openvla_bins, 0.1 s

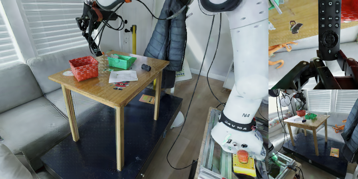R -260 -306 811, -39 59 71, -71 30 -64, 33. Camera 369, 0 -86 -52

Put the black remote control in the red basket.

126 129 125 130 131 128 0
